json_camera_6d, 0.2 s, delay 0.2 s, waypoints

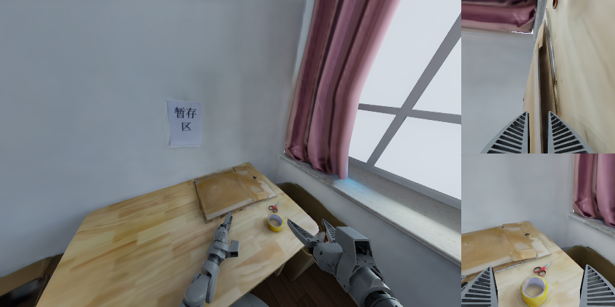R 285 260 485, 0 -11 99, 100 1 0, 119. L -1 379 777, 29 -35 89, 5 94 35, 24. Base. Camera 761, 0 -87 -50
{"right": {"position": [0.285, 0.260, 0.485], "rotation": [0.010, -0.994, -0.112, 1.000, 0.010, -0.002], "gripper": 0.119}, "left": {"position": [-0.001, 0.379, 0.777], "rotation": [0.957, 0.052, -0.286, 0.053, 0.936, 0.347], "gripper": 0.024}, "base": [0.000, 0.000, 0.000]}

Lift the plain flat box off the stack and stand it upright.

{"right": {"position": [0.285, 0.259, 0.484], "rotation": [0.010, -0.994, -0.113, 1.000, 0.010, -0.002], "gripper": 0.119}, "left": {"position": [-0.001, 0.379, 0.782], "rotation": [0.957, 0.051, -0.286, 0.054, 0.937, 0.346], "gripper": 0.025}, "base": [0.000, 0.000, 0.001]}
